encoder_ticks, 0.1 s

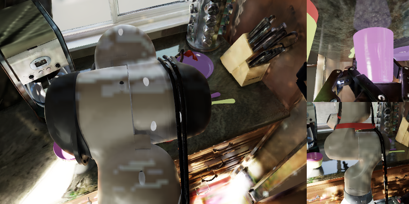R joints -15 20 4 -123 -73 121 136, 520 -284 266, -6 -82 -58, 100 -7 0, 66. Camera -6 -8 1007, 56 -20 -80, -33 -94 0
1877,2272,2091,649,1212,3420,3599,66

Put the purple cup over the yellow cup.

1880,2161,2098,616,1270,3387,3519,25
